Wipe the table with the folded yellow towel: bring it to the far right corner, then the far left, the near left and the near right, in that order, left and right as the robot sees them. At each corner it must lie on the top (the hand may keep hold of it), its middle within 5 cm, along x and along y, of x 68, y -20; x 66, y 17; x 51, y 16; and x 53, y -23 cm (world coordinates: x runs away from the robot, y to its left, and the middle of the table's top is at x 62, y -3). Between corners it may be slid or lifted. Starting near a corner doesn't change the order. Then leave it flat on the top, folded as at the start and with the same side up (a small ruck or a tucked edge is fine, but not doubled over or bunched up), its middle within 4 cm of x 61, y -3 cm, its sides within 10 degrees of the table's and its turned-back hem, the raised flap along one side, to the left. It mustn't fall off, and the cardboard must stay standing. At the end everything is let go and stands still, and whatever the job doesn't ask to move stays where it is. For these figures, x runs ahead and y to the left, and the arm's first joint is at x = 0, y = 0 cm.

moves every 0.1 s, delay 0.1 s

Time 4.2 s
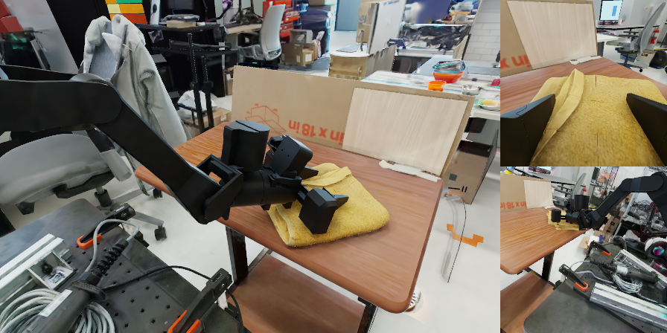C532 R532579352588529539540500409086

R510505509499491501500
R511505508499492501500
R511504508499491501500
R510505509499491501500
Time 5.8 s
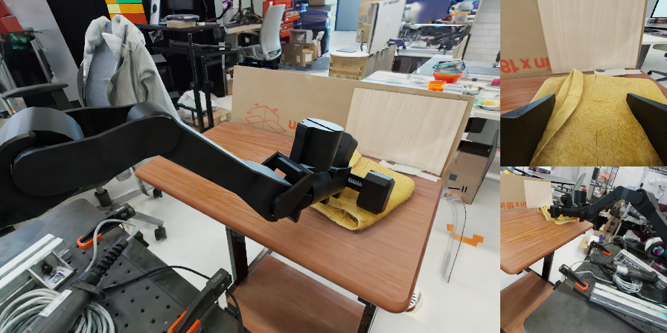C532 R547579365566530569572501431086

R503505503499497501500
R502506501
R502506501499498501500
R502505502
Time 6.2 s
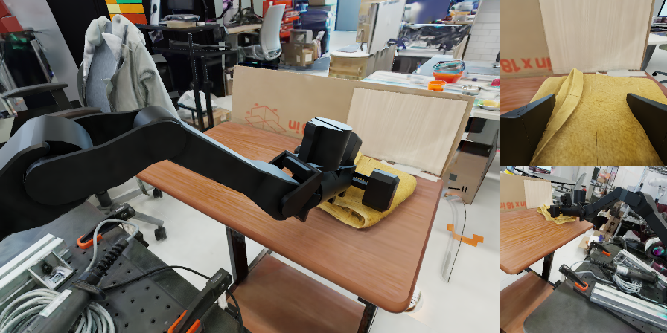C532 R548579366564530571574501433086

R503505502500497501500
R502506503500497501500
R502505503499497501500
R503506501499497501500
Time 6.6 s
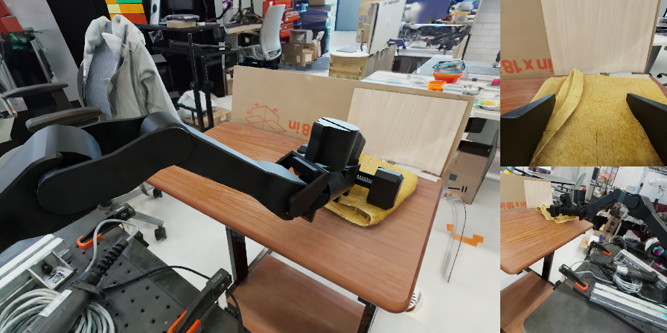C532 R549579367561529574577502436086

R503505502499497501500
R503505502
R503505502499498501500
R502505502499497500500
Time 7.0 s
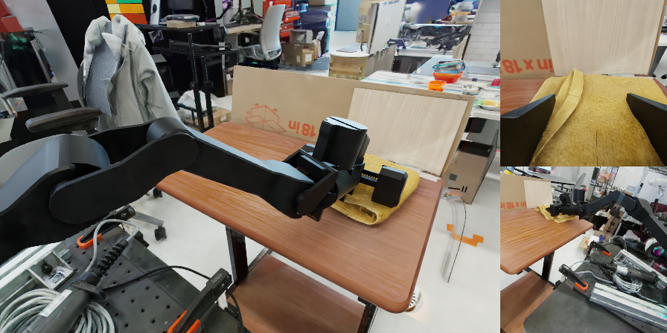C532 R551579368558530576579501439086

R501505500
R499506500
R500505499
R500505499
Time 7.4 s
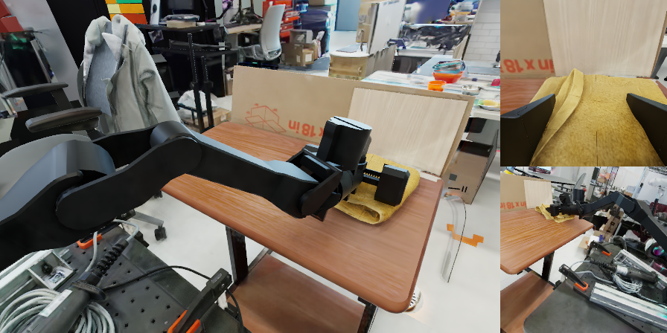C532 R551579369557530577580501441086

R499506499
R499507500
R500504499
hold
R499504500
R499504499
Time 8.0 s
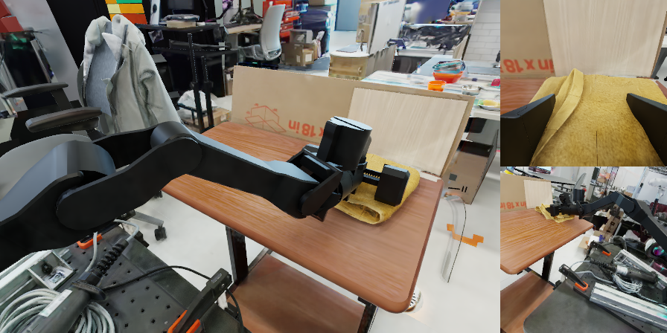C532 R551579369557529577580501441086

R499504500
R500503499
R500503499
R499503500
R499503500
R500504499
R500504499
R499503500
R500503499
R500504499
R499504500
R499503500
R500504499
R500504499
R494504504
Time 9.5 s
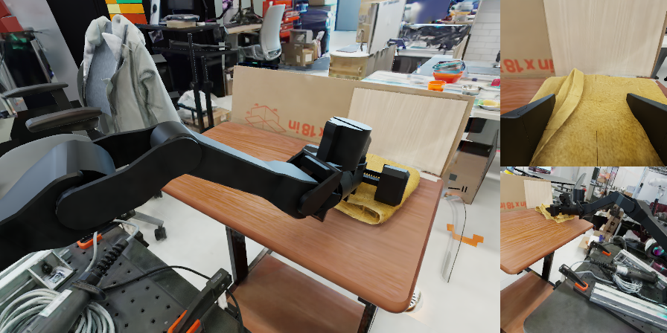C532 R551579369557529577580501441086

R490503508
R487505509
R486505510500498501500
R486505511
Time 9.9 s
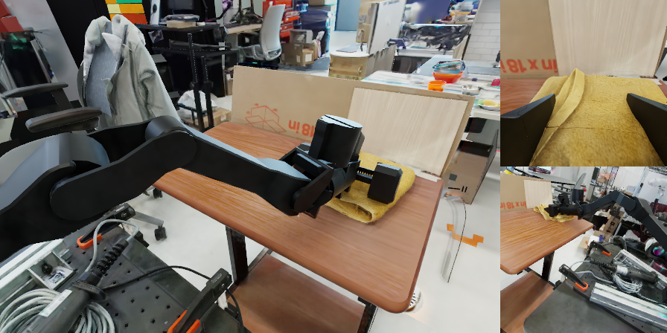C532 R548579371557529576580500440086

R487503510
R486504511
R486504510
R486504510
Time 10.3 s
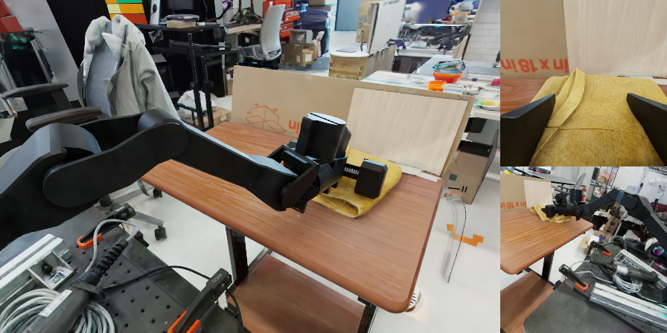C532 R544579374557529577581501441086

R486503511499498501500
R486504511
R487505509
R486504510
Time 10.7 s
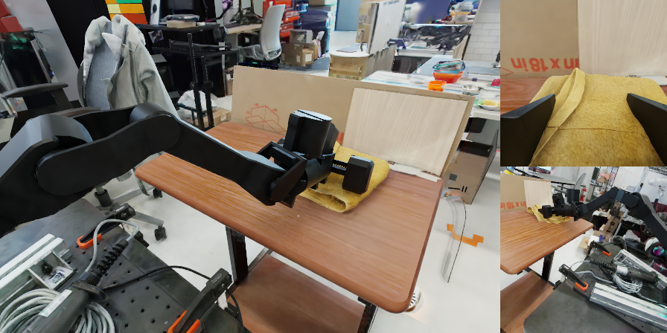C532 R539579378555530578581501442086

R487503510
R486503510
R486504510500498501500
R486504510
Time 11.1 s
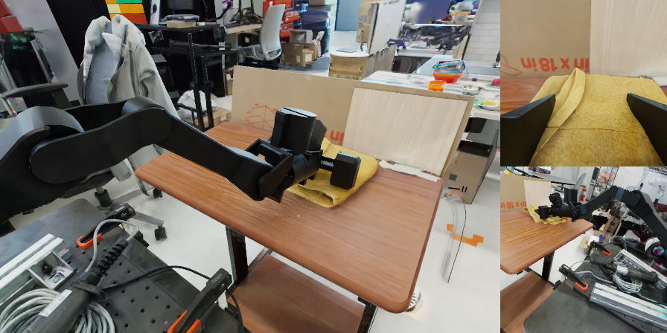C532 R534579382555530578581500442086

R486504510
R487504509
R487503510
R487504510
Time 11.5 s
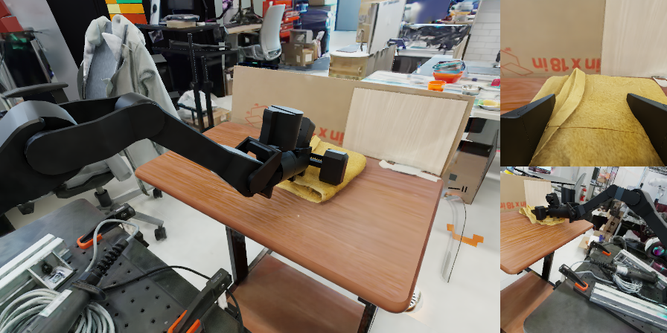C532 R530579385554529579582501443086

R486503510499498501500
R486503510
R487503510
R486505510
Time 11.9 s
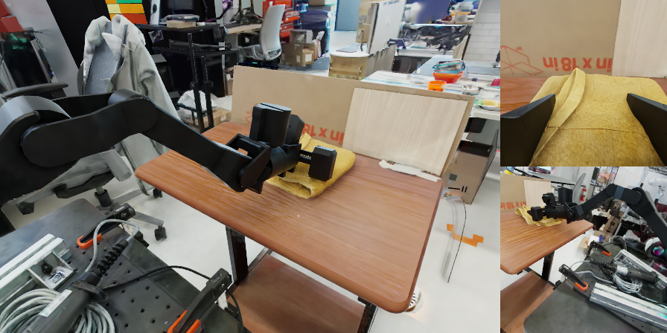C532 R525579389553530579583501444086

R487504509
R486503509
R487502509500498500500
R487504509
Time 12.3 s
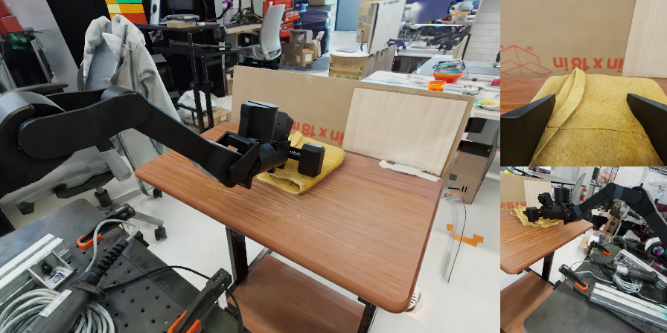C532 R520579393553530579583501444086

R487503510
R486503510
R485504511
R486503510
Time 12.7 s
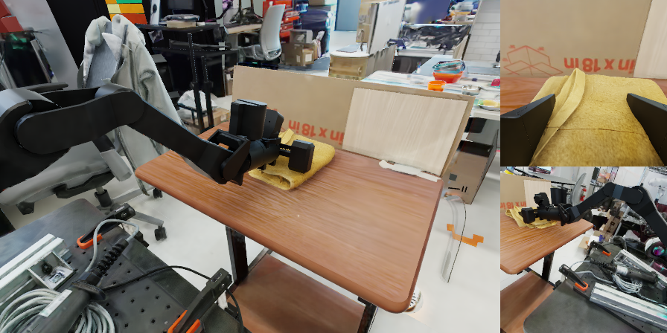C532 R516579396552529580584500445086

R487504509499499501500
R486504510
R487504509
R486504509499498501500
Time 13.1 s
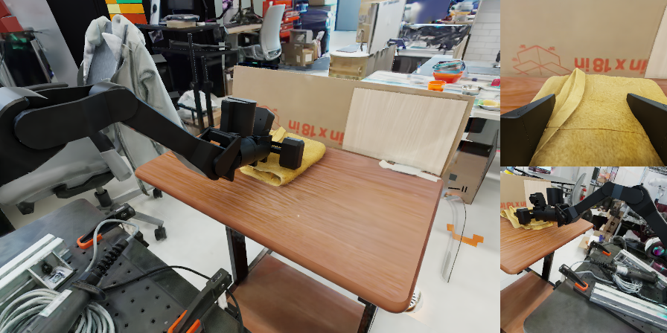C532 R511579400552530580584500446086

R486504509
R486503510
R486503510
R487502510
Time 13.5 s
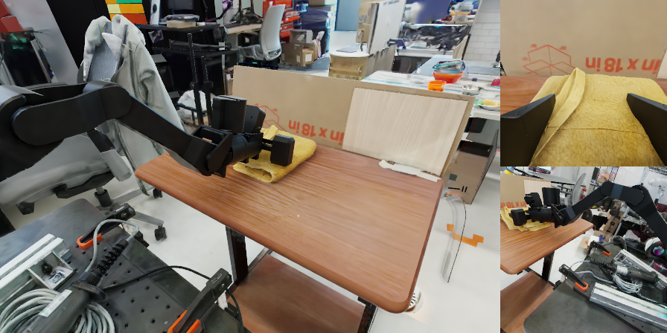C532 R506579404550530581585500447086

R487504509499499500500
R487503509
R487502510
R487503510500498500500
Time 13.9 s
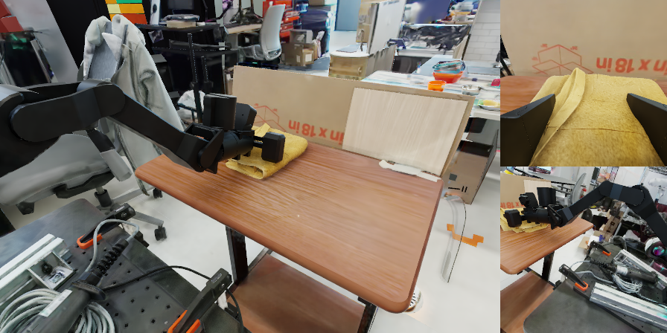C532 R502579407550530581585500448086

R486503510
R487504509
R486503510
R486503510
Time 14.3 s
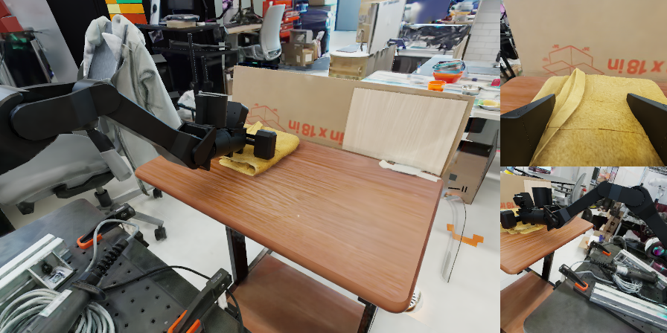C532 R497579411549529582586500449086

R487504509
R486504510499498501500
R486504510
R486502510
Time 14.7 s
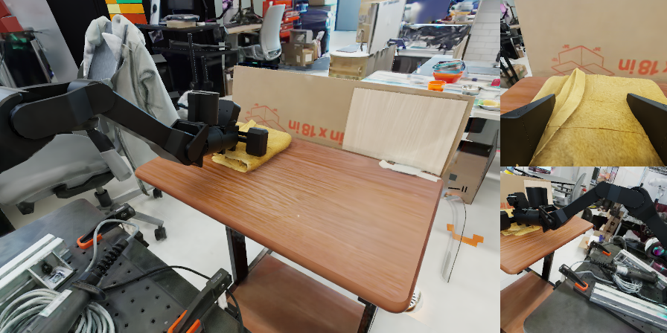C532 R493579415548530582586500449086

R487503509
R487503509
R488504509499499500500
R487503509
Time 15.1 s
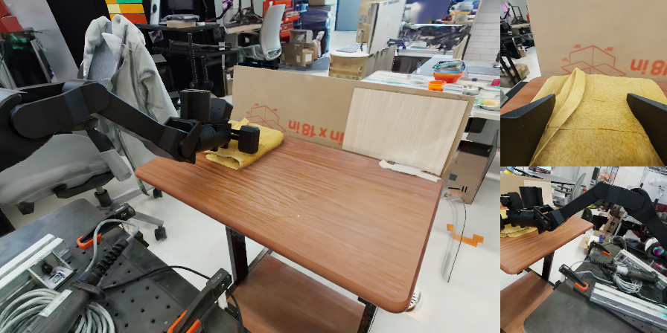C532 R488579418548530583586500450086

R486503507
R485504505499499501500
R485504505500498501500
R486505499
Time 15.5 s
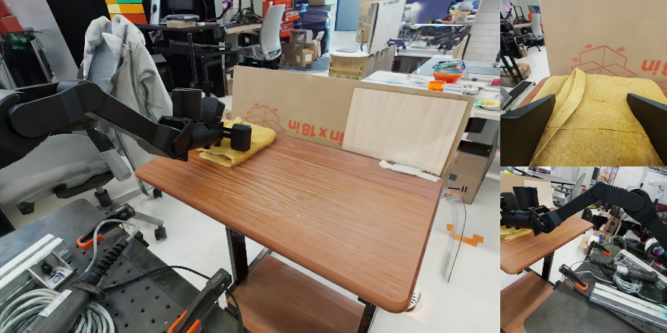C532 R483579421547530583587500451086

R486504494
R486506491
R488506490
R490505488
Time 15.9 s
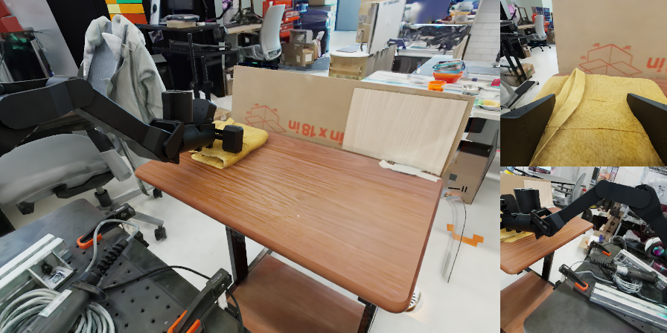C532 R478579419546529584588500452086

R490505487
R490506486
R490505487
R492504489
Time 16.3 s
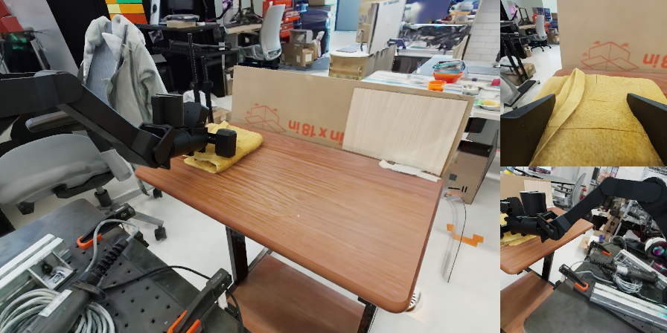C532 R474579414546529584588500452086

R491505489
R491505487
R490505487
R490505487
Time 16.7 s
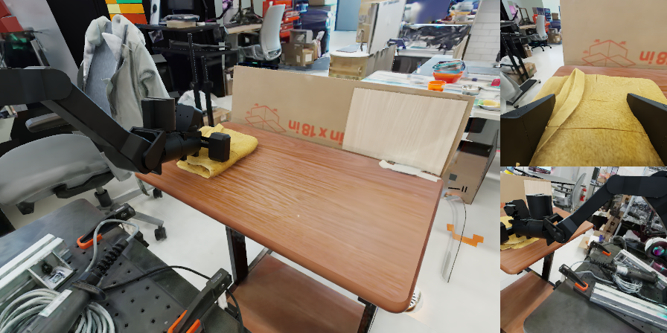C532 R471579410546529584588500452086

R491506488
R492505488
R491505487
R490506486
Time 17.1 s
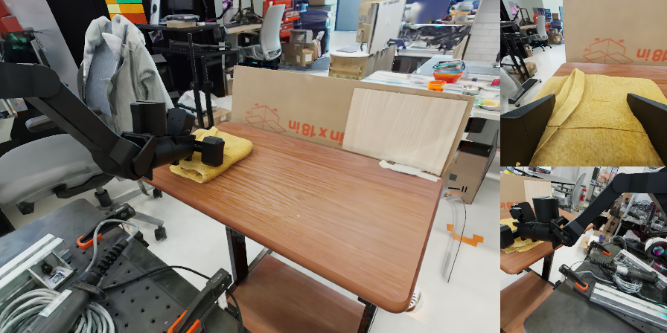C532 R468579405546529584588500452086

R490505487
R491505487
R491505488
R493505487
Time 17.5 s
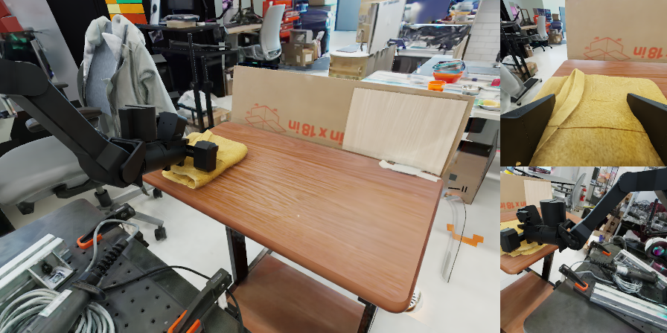C532 R465579401546528584588500452086

R494505486
R495504485
R500505485
R505505486498501500500
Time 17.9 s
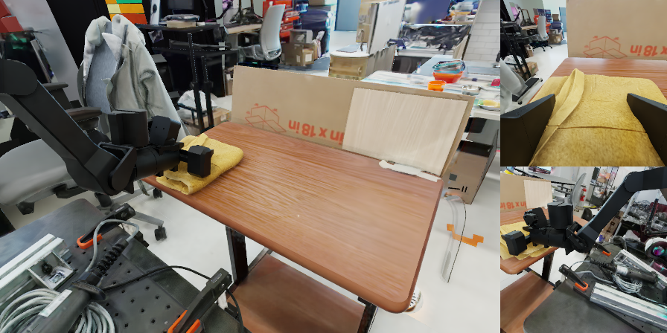C532 R463579396546528584588501452086

R508504487
R510504487499502500500
R512504488
R513504489
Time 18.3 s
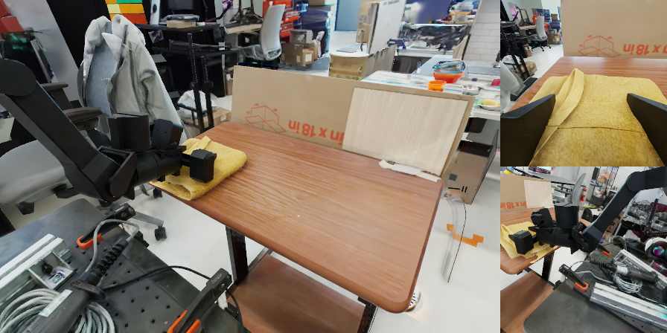C532 R465579391547528584587501451086

R513504489498502501500
R513503489
R512503490
R513504489499501500500
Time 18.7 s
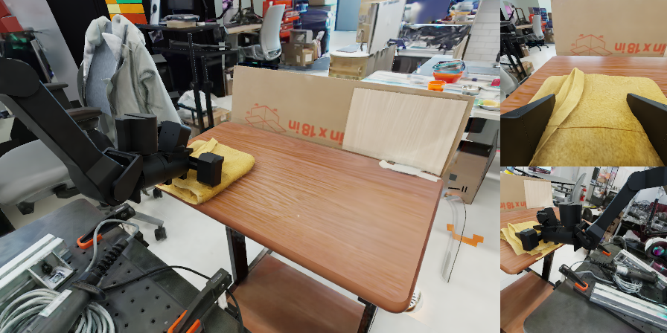C532 R470579388548529583586501450086

R512503490
R511503490499501500500
R512503490
R513503490499502500500
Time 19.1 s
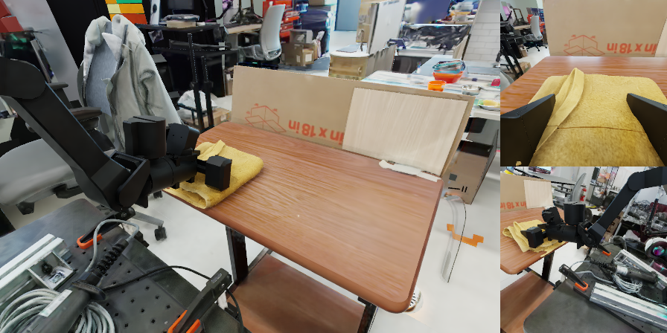C532 R475579384549529582586501449086

R512504489
R513502489
R513502490499501500500
R512504490
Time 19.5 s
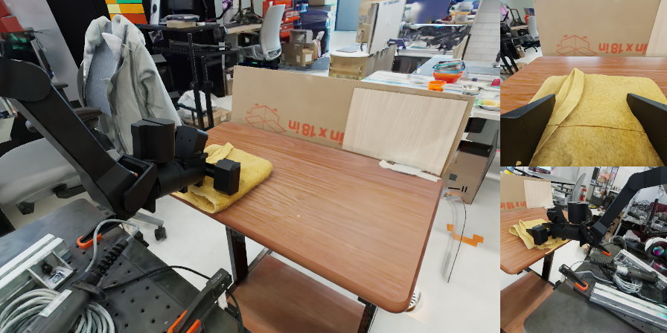C532 R480579381550529582585501447086

R512503490499502500500
R512503489
R512503489
R513503489499502500500
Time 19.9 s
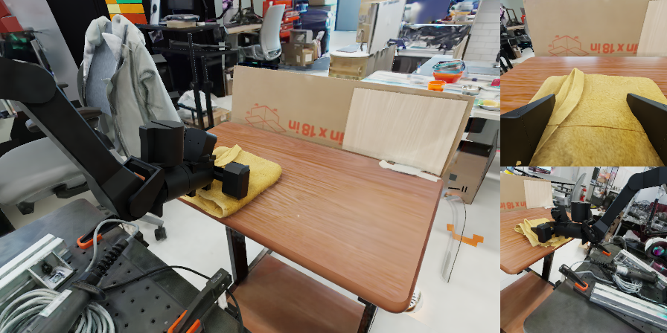C532 R485579377552529581584501446086

R513502490
R512502490
R512503490
R512504490499502500500
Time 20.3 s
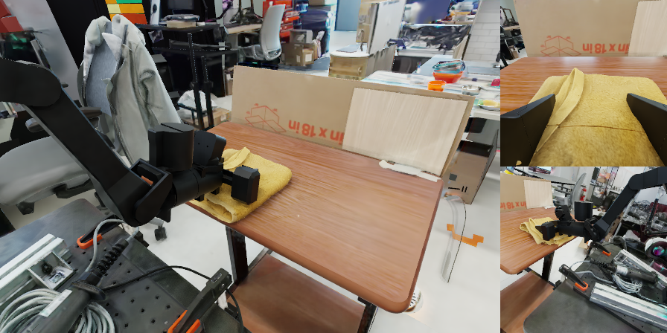C532 R489579374553529580583501444086

R512502490
R512503489
R513503489499502501500
R513503490
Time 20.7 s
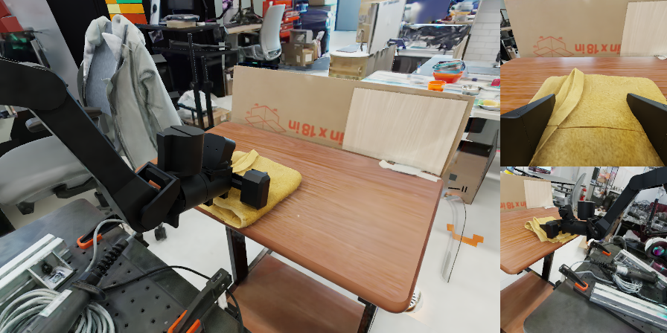C532 R494579370554529579582501443086

R513502490
R513503490
R511502491499501500500
R512503490
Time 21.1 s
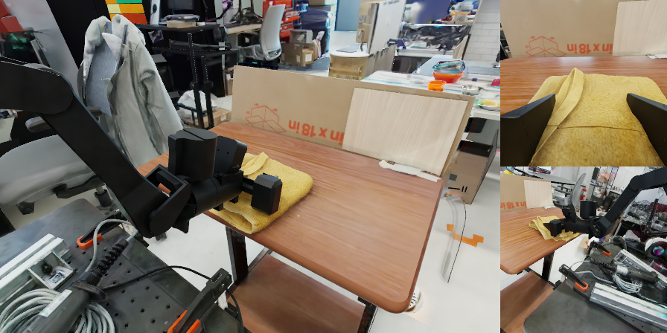C532 R499579367555529578581501442086

R512503490499502500500
R512502490
R512502490
R513503489499502501500
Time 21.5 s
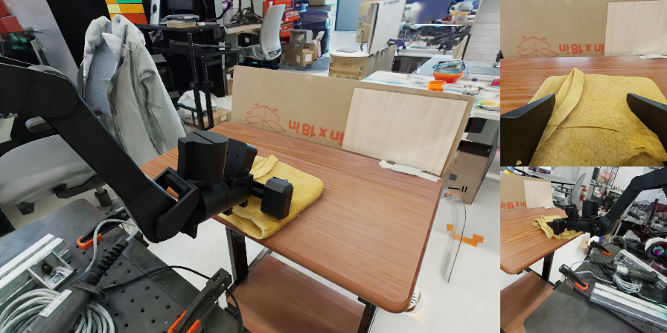C532 R504579363557529577580501441086

R513503490
R512503491
R512502490500501500500
R511502490
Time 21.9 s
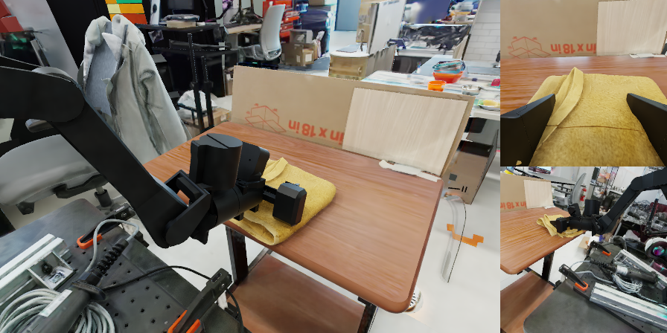C532 R509580360558529576579501439086

R512503490499502500500
R513503490
R513503490
R514502489500502500500
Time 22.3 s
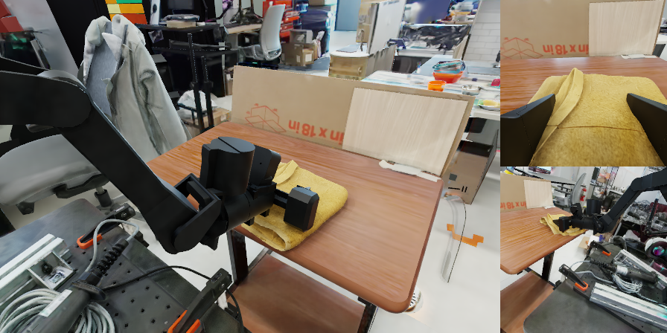C532 R513579357559529575578501438086

R512502490
R512503490
R512503489499502501500
R512502490
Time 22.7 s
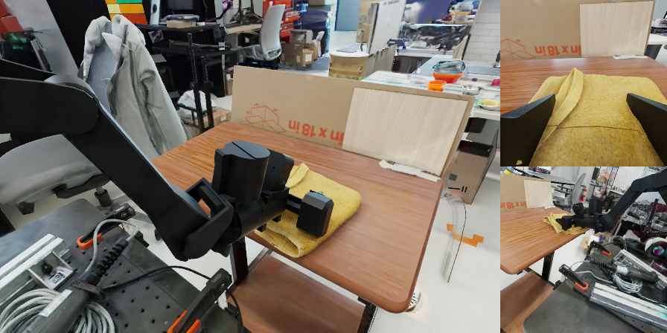C532 R518579353560529575578501437086

R512504490
R513503489499502501500
R513502490
R513502490
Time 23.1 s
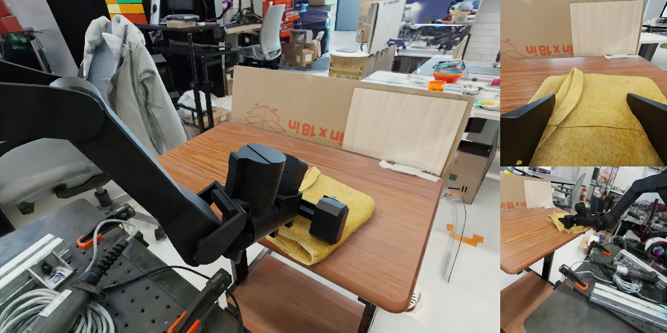C532 R523580350561529573576501435086

R512503489500501500500
R511502490
R512502490500502500500
R513503490
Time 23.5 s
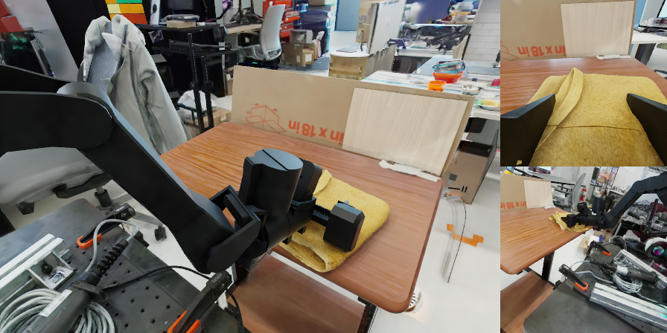C532 R528579346562529573576502435086

R513502490
R512503490499502501500
R512504490
R512503490
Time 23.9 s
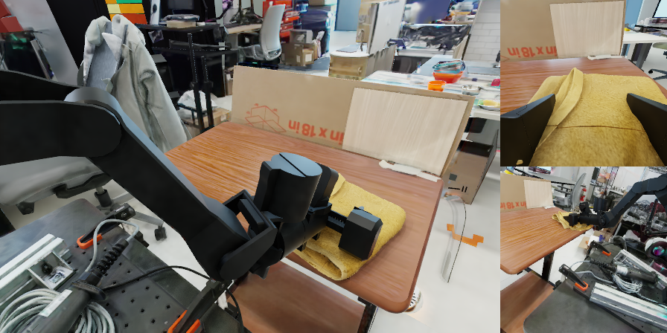C532 R533580343564529571574502433086

R512502489499501500500
R512503491499502500500
R513502492500503500500
R506502501500500500500
